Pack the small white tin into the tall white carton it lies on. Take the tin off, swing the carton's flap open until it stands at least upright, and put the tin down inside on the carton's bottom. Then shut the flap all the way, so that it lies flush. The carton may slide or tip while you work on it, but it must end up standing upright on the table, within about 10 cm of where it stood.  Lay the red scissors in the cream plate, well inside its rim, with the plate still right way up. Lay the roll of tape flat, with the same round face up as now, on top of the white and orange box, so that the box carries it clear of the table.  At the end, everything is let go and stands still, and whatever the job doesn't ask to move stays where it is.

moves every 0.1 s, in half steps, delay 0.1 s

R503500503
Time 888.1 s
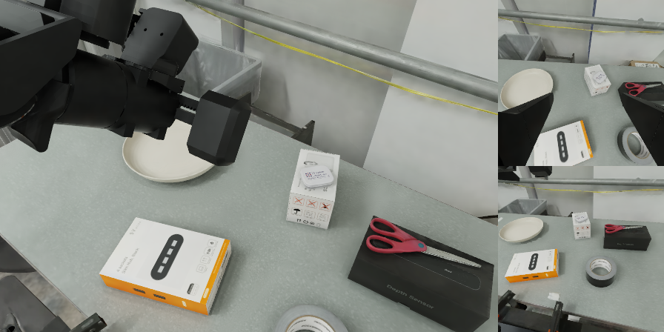C544 R487562337545561565583497444085

R513504512498506505500
R527508523498512510500
R540514533496518512500
R554524543495524515500
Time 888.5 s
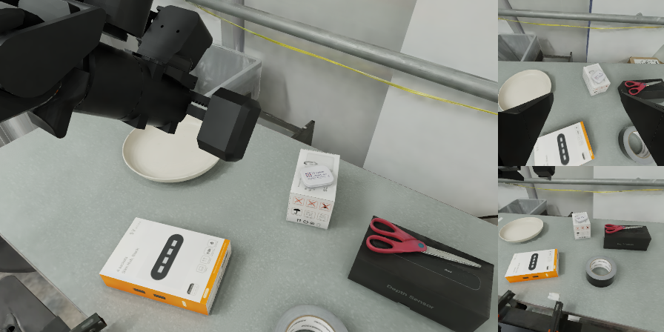C544 R490563340546564561580500440085

R564532549493528516500
R570544555492530518500
R576554558492534518500
R577568557492536516500
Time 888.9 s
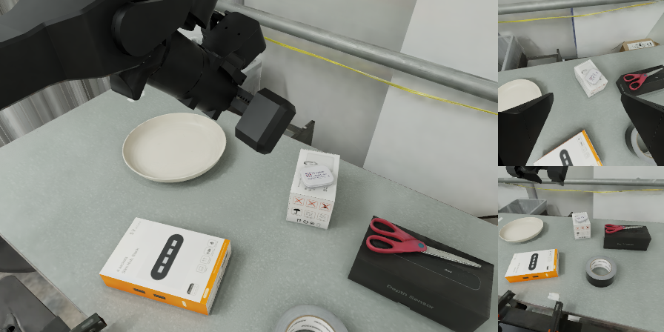C544 R503571350549572548567504426085

R577576555491536515500
R573588552491536515500
R568592545492536512500
R562594539493534509500
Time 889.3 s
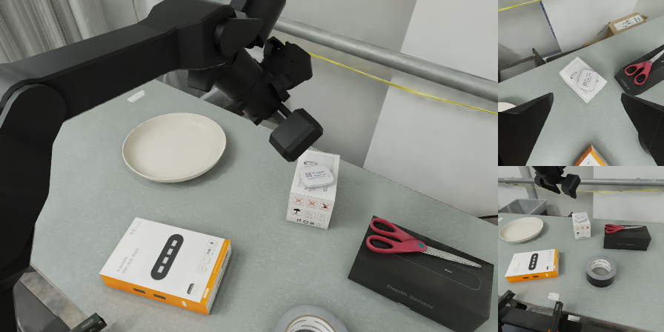C544 R518588361552580530545504411085

R554592532494530507500
R544584523495526504500
R533572517495522504500
R524554512497516503500
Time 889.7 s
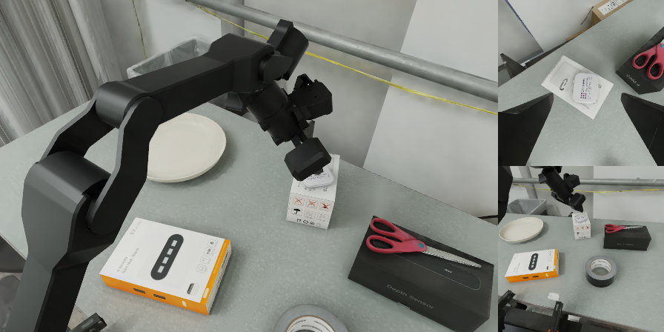C544 R528606366553583515526501404085

R516532507498510501500
R505512502
hold
hold
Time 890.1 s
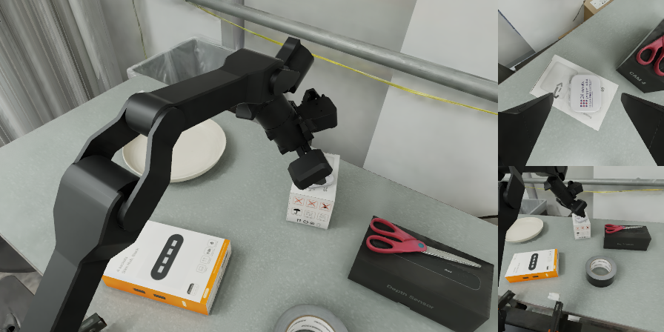C544 R531612367553584510520499402085

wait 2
R503512503501500502484
R508522503501500502484
R512530502
R512530502498502501507
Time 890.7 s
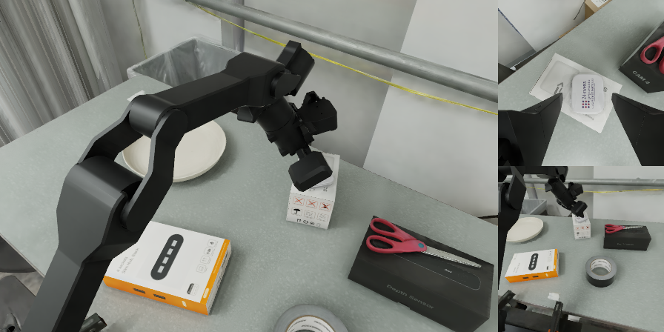C544 R532615367553584511520500402067

R512528504
R512530504
R512526504500502500500
R506516500500502500466
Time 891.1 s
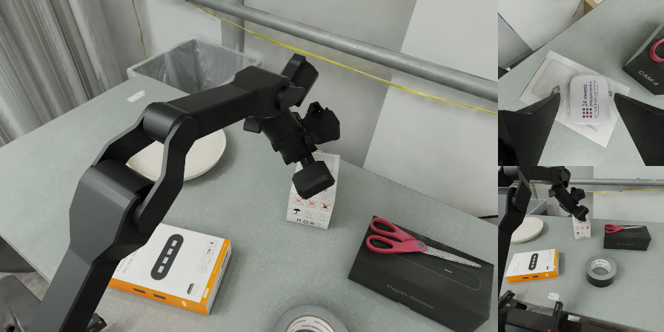C544 R534620368553584510519499402068

R500504500500502500466
R499506498500500500480
R499504498500500500487
R499506498498500501487
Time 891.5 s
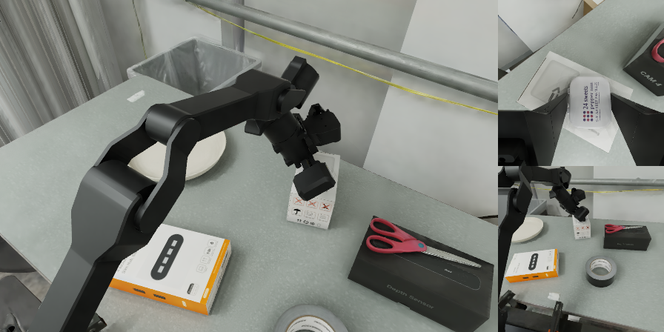C544 R534621368554584510518500402048

R500506500499500503488
R498492496
R497478493
R494474492
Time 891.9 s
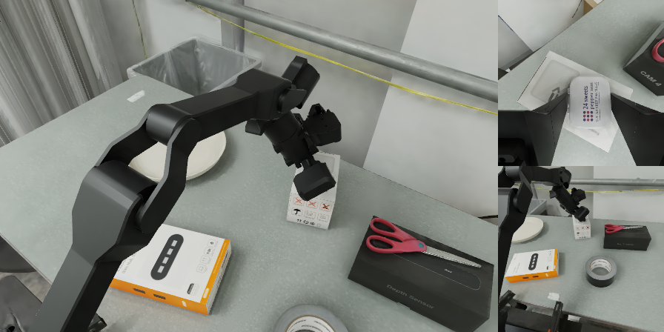C544 R534621367553585509518500402048

R489474494501486497490
R482478492501472497490
R477484492499464498490
R477486492499466498490
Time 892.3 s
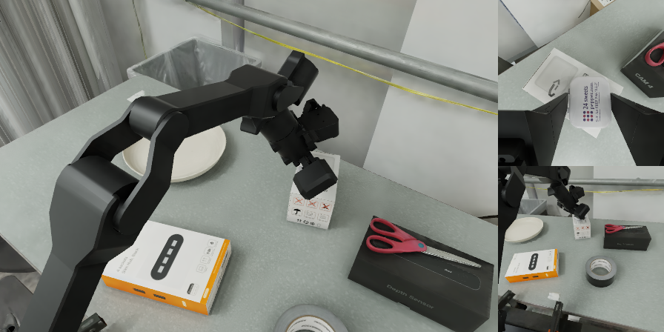C544 R531617366551585516530500405048

R487490495499478498490
R488490496500480500490
R485488495500478500490
R484488493499478498490
